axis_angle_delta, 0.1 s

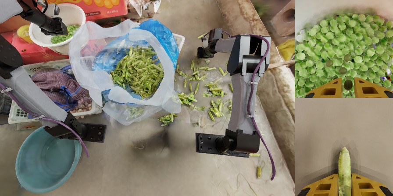R 588 -314 16, 45 3 -89, 7 -100 0, 10. L 484 486 280, 42 6 -90, 15 -99 0, 9. Camera 25 -16 737, 28 7 -96, 9 -99 -5

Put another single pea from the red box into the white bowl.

right gripper: 2.8
left position: -0.1 -0.1 0.0; gripper: 3.1
